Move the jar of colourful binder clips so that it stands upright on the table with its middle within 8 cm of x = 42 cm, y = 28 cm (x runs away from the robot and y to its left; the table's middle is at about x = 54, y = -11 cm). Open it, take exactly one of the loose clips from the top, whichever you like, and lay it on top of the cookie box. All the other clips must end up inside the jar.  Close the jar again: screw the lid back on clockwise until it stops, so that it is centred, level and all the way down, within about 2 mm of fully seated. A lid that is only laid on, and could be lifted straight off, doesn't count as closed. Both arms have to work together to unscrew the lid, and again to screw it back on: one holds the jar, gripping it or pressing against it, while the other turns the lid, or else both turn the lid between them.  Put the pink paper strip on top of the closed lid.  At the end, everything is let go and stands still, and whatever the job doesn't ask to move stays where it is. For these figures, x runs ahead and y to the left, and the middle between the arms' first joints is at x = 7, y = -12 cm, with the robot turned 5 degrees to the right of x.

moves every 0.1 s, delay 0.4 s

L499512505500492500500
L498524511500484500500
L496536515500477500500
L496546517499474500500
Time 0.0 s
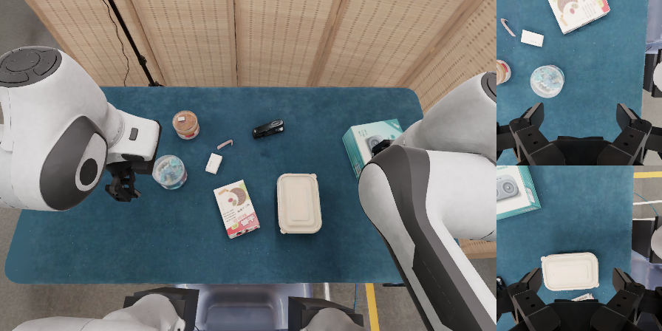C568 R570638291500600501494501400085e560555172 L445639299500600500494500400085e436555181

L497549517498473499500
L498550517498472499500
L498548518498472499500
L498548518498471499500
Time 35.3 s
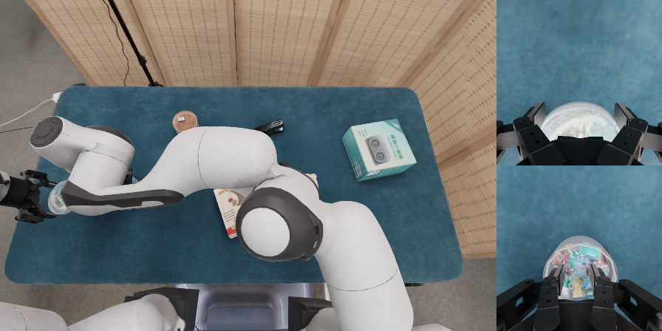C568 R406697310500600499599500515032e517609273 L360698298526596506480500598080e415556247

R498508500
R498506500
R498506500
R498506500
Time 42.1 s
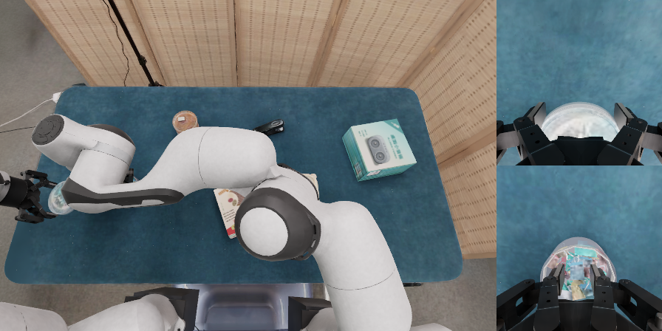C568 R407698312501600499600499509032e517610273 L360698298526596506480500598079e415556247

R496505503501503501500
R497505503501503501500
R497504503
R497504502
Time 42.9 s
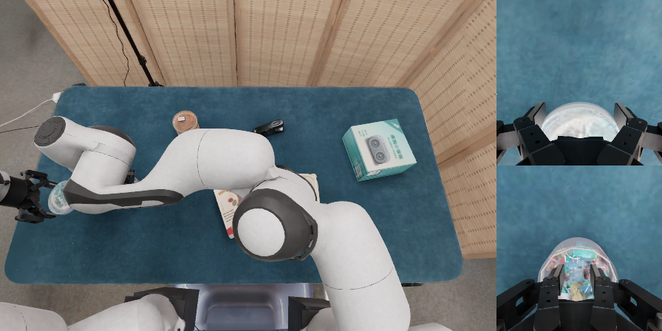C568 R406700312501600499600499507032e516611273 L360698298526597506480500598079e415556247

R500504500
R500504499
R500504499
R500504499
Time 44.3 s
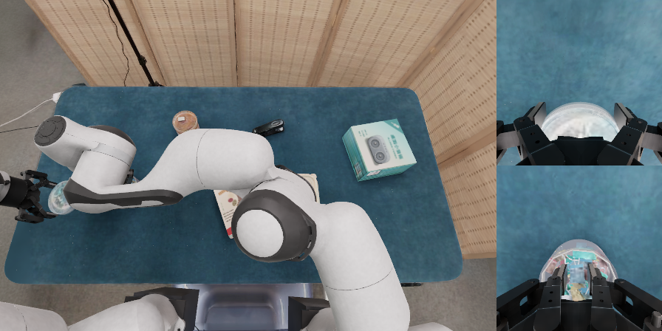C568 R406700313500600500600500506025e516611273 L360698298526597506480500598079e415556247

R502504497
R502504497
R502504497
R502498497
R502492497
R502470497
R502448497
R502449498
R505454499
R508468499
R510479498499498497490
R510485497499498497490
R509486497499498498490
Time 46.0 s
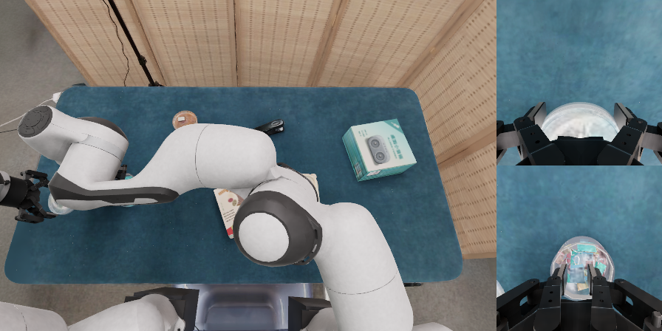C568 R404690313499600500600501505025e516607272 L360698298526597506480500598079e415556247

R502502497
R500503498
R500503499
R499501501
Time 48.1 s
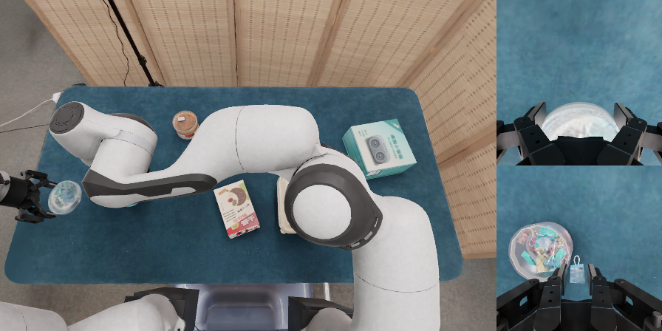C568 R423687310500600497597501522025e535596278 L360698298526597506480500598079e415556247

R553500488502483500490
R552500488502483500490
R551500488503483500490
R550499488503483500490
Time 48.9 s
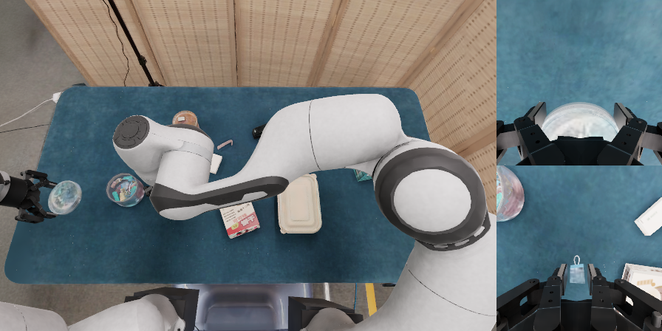C568 R451688304500600497588501548025e561586278 L360698298526597506480500598079e415556247

R550499491502483501490
R548499491502483501490
R548502491502483501490
R546504491502483501490
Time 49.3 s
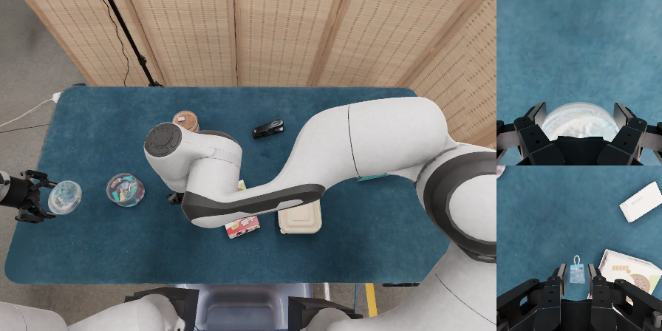C568 R468688300501600498578501562025e575582274 L360698298526597506480500598079e415556247

R542505491502484501490
R532504494502488501490
R520509496502489501490
R511512499502490501490
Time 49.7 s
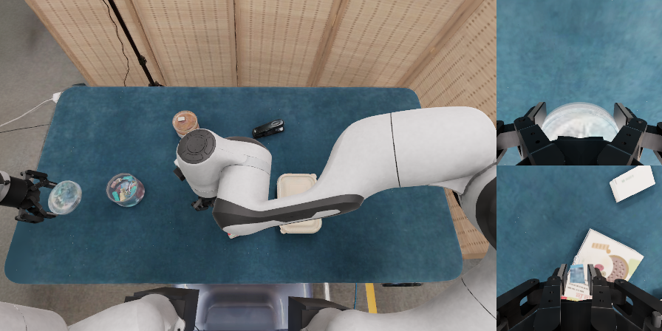C568 R483689297501600498568501573025e588579268 L360698298526597506480500598079e415556247

R505515500502490501490
R503516501501492501490
R503516502501493501490
R501514503500494501490
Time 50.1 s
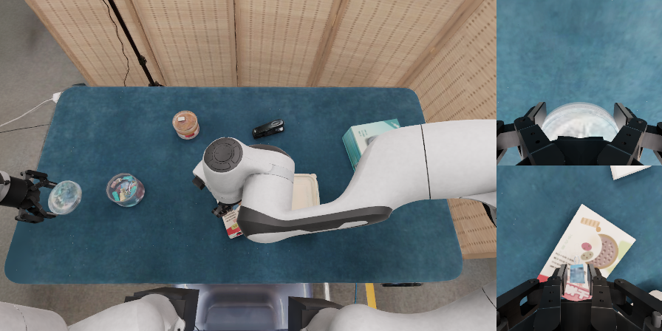C568 R493691295501600498560501580025e596579264 L360698298526597506480500598079e415556247

R500513503500494502490
R498512503500494502490
R498513503500494502490
R497511503500495502490
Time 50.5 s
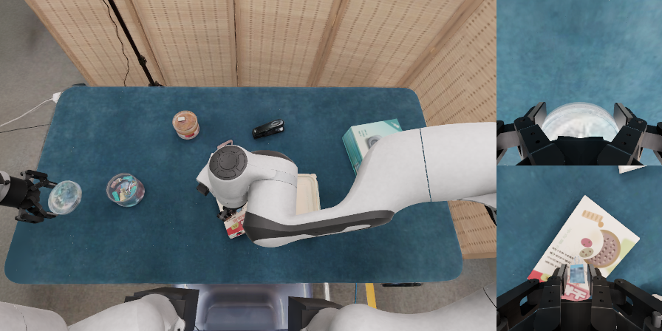C568 R495695294502600499555500584025e597579264 L360698298526597506480500598079e415556247

R496509503500496502490
R495506503500497502490
R494505503500497501490
R494504503500497501490
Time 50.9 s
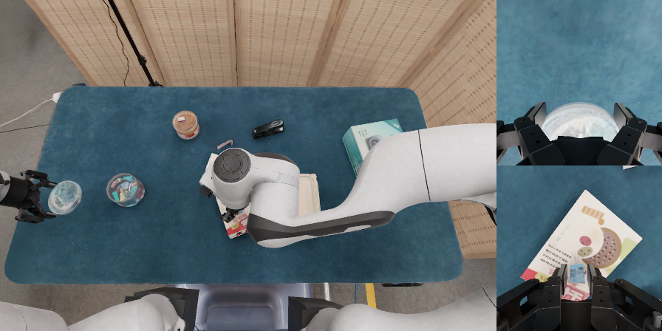C568 R497698294502600500552499585025e597580264 L360698298526597506480500598079e415556247

R494504503500497501490
R495504503
R496502504
R497501504
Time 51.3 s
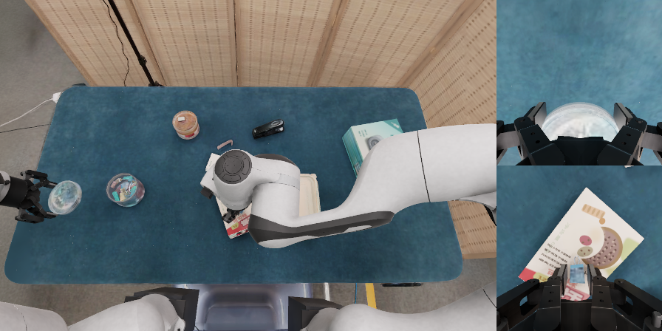C568 R497698294501600500551499586025e597580264 L360698298526597506480500598079e415556247

R498500504
R499499502
hold
hold
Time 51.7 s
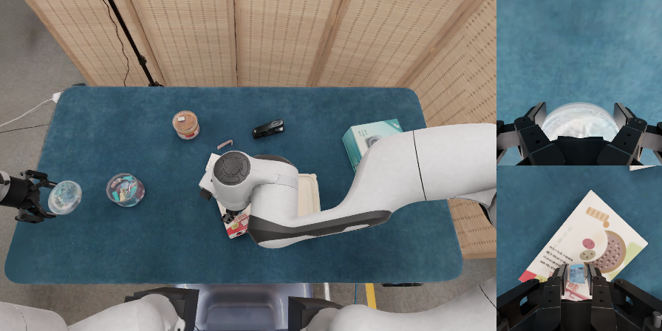C568 R496699294501600500549499587025e597581266 L360698298526597506480500598079e415556247

hold
R502500500
R502500500
R502500500
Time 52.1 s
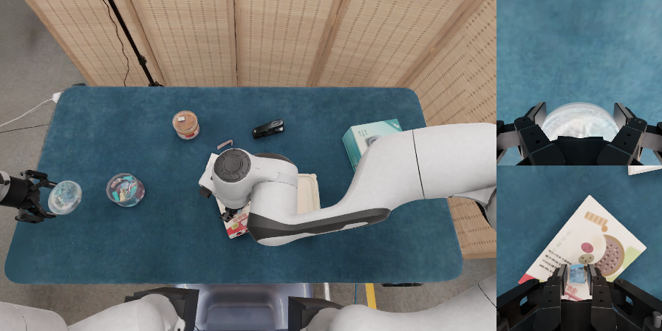C568 R495700295500600500549500587025e597583266 L360698298526597506480500598079e415556247

R502500500
R502500500
R502500500
R502500500500501500516
R502499500500501500516
R502499500500501500516
R502499500500500500510
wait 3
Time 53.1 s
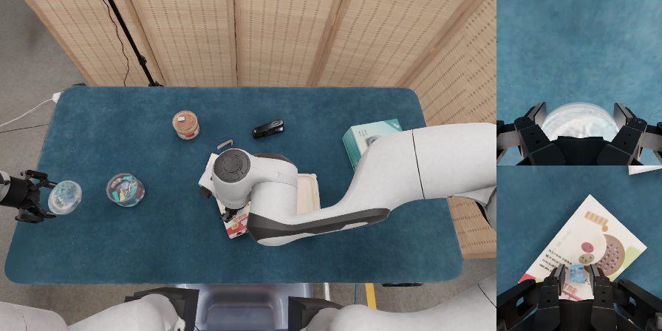C568 R495700295500600500549500587035e597583266 L360698298526597506480500598079e415556247

hold
hold
hold
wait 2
R492480498
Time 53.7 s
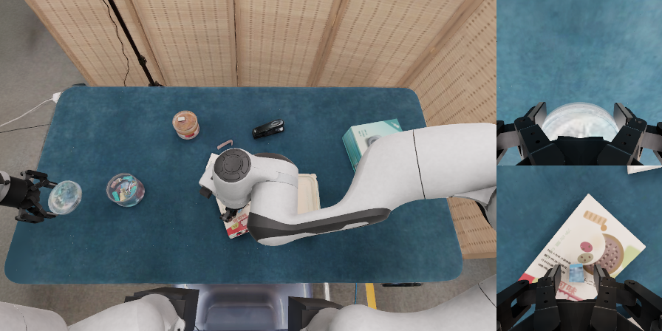C568 R495700295500600500549500587041e597583266 L360698298526597506480500598079e415556247

R485461498
R471463499502501503540
R461474501504501505540
R455488502505502507540 L500500500500500500487
R463497501503503505533
R459501502504503507525
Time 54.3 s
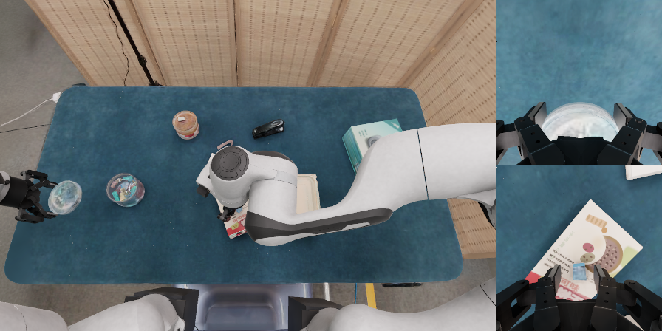C568 R493694295499600500549500587042e597582265 L360698298526597506480500598079e415556247

R455505504504503508516
R448507506505504510508
R459507505504503507500
R456507505504503508500
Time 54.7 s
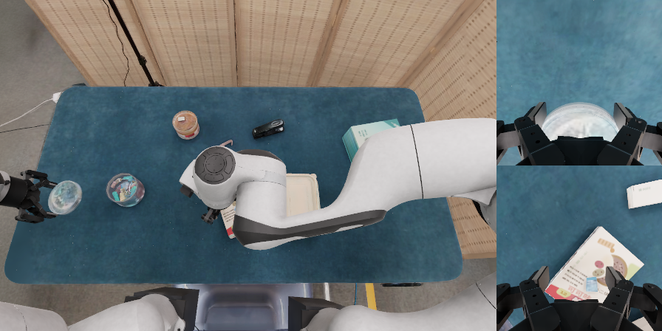C568 R483688294494600504549499587073e593580266 L360698298526597506480500598079e415556247

R453507505504503509500
R447507505505504510500
R458507504503503508500
R455507503503503508500
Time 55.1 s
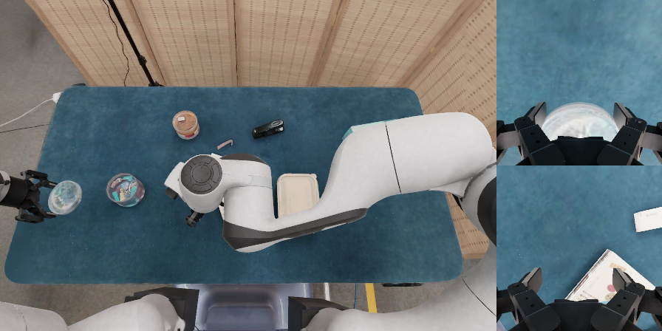C568 R472689294488599509550499587085e587581270 L360698298526597506480500598079e415556247

R452507503504503510500
R445508504504503511500
R456508502502503509500
R454509502502502509500
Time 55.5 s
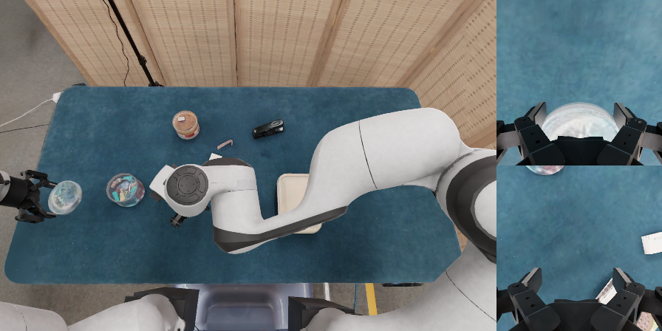C568 R461690294482597514552497586085e579582273 L360698298526597506480500598079e415556247

R451509503502503510500
R445511503503503511500
R455511501501502509500
R454516502501502510500
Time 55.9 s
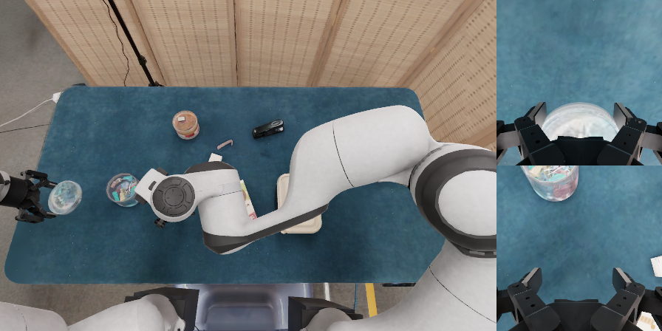C568 R450690295475595520553496585085e571584276 L360698298526597506480500598078e415556247

R453520505502502510500
R452523507502502511500
R459522505501502509500
R465524505500502509500
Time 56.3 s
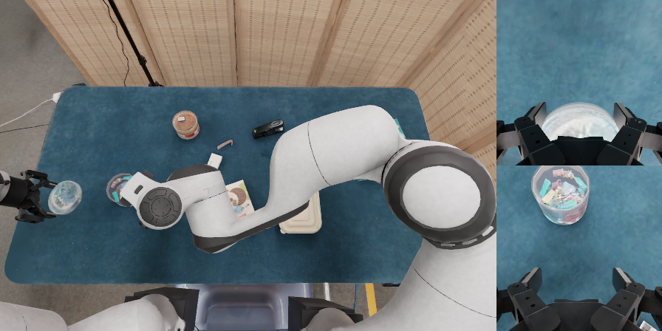C568 R438691295469592525555496584085e564587278 L360698298526597506480500598078e415556247

R471525506500501508500
R476525507500501508500
R479524506499501507500
R480522504499501506500
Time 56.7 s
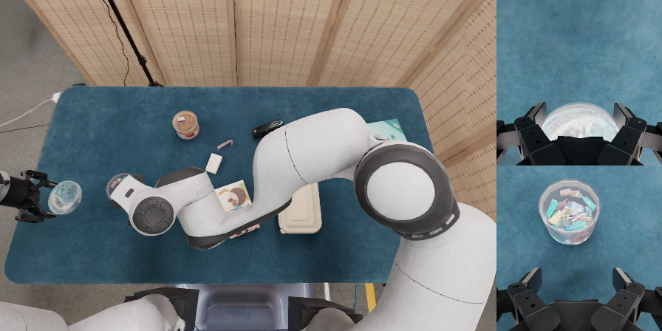C568 R429695297463588530556496583085e557592281 L360698298526597506480500598078e415556247

R481519502499500505500
R482517501499500505500
R483516500499500505500
R484515500499500505500
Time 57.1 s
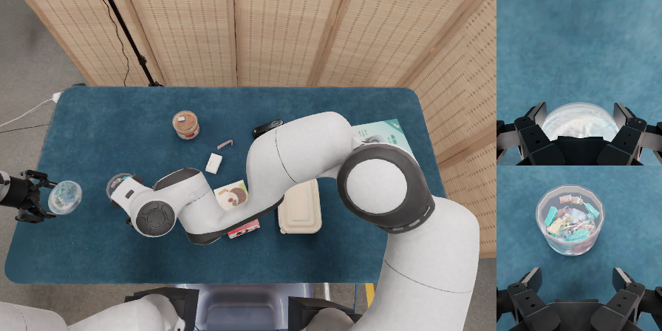C568 R424700300459585532557497582085e553597283 L360698298526597506480500598078e415556247

R485516500499500504500
R486514500499500504500
R488512499498500503500
R489510498498500503500
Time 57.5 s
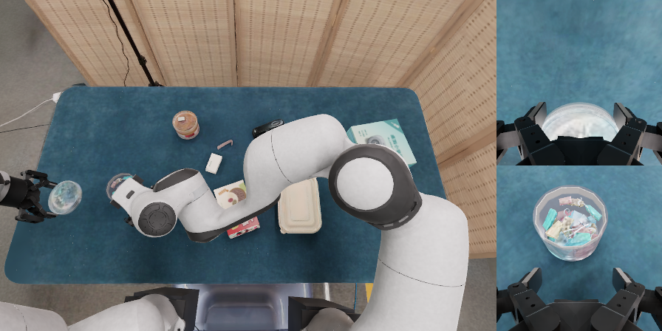C568 R422703301457584533558497582085e552600284 L360698298526597506480500598078e415556247

R490508497498500503500
R490508497498500503500
R490508497498500503500
R492508497
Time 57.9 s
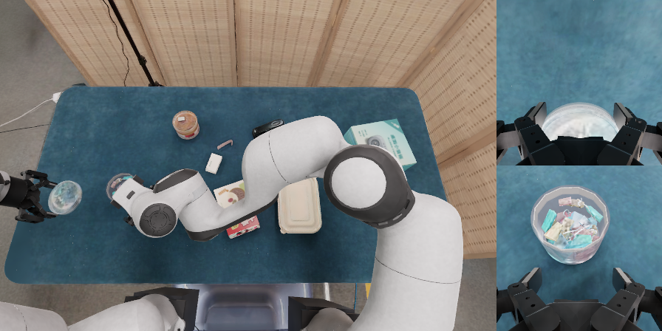C568 R421704302456583534558497581085e551602285 L360698298526597506480500598078e415556247

R494506498
R497503499
hold
R501498501
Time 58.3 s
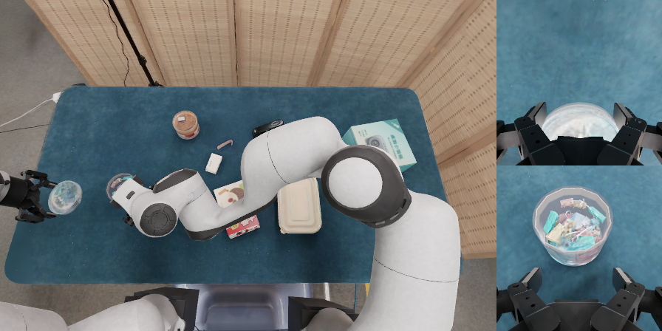C568 R420705301455583533558499581085e550603285 L360698298526597506480500598078e415556247

R501498501
R502498501
R502498500
R502498500
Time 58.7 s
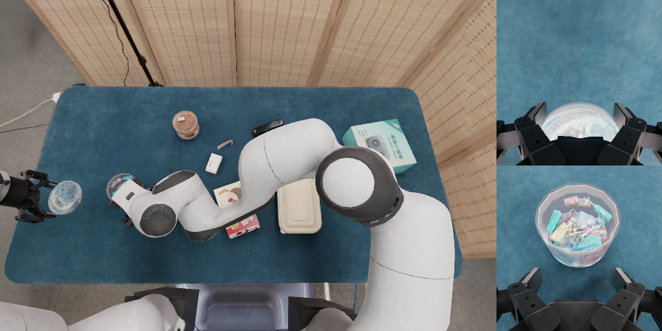C568 R418707301454583532558501581085e549605285 L360698298526597506480500598078e415556248

R502498500
R502498500
R502498500
R502498500
R493503505 L515499504
R484508510 L529499508
R481510511 L534499509
R480511509 L542498510
R482512506 L545496510502499500490
R486511504 L539494507
R489510504 L541494507503498501490
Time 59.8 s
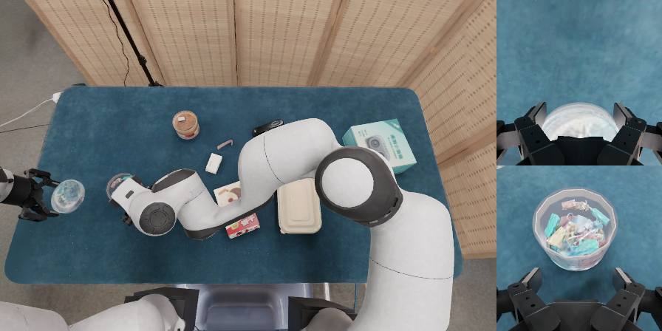C568 R417706302454582533559500581085e548606285 L363699300526596504480501598078e416556248

R490509503 L539494506503498501490
R490508503 L538495506503499501490
R491508501 L529495504503499501490
R493508500 L524497502503499502490
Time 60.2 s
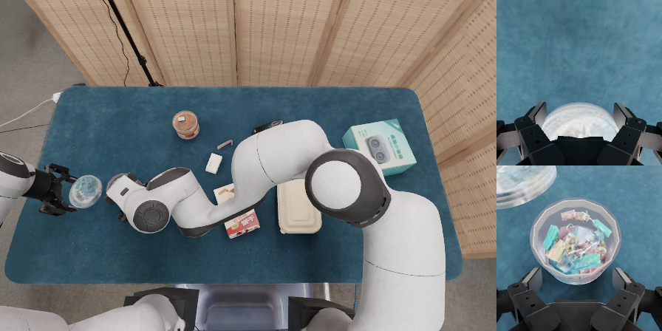C568 R413707305453582534559500581085e545607285 L374699303528596503481503598078e419555247

R494508500 L520498501503499502490
R495508499 L519499501503499502490
R496507499 L518499501503499501490
R497505499 L516499501503499501490
